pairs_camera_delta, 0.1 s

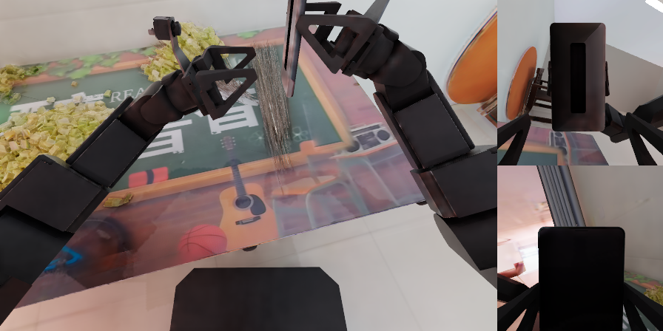R 71 -203 304, -93 -26 -26, -1 -69 72, 82. L -1 -159 345, 92 -28 -27, 0 68 -73, 99. Base. Camera 441, -1 -50 -87

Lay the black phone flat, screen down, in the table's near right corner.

R: position x=+0 y=+0 z=+0 grip=-11 | L: position x=+0 y=+0 z=+0 grip=+1 | base forward=+1 left=-9 turn_left=-1.1
